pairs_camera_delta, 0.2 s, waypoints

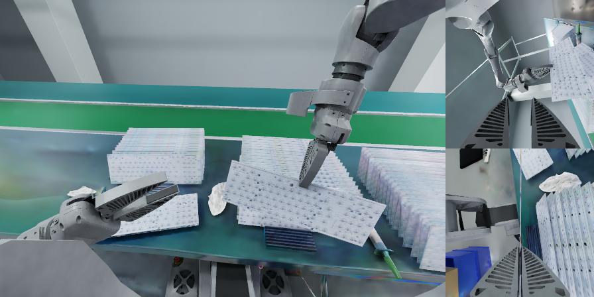R 200 82 444, -22 93 29, 22 -24 95, 3. L -105 69 327, 89 -44 10, 18 55 81, 45. Base. Camera 569, 0 -81 -59

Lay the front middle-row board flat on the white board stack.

R: position x=-44 y=-38 z=-35 rotation rx=-10.6 ry=+2.1 rz=+16.1 grip=-3 | L: position x=+0 y=+0 z=+0 rotation rx=-0.4 ry=-0.4 rz=+0.0 grip=-1 | base forward=+0 left=+0 turn_left=+0.0
